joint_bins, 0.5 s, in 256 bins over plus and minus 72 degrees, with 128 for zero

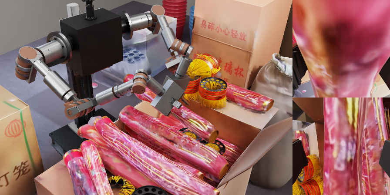R joints -27 90 72 -65 38 85 44, 630 13 1025, 36 57 -74, -1 -79 -61, 72. L joints -151 -98 124 -73 -52 114 -65, 494 69 980, -17 -29 -94, -1 -96 29, 65. Camera 1494 -998 1998, -61 56 -56, 67 74 0

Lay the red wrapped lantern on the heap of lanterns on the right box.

123 134 125 136 124 116 126 255 128 128 128 128 128 128 128 85
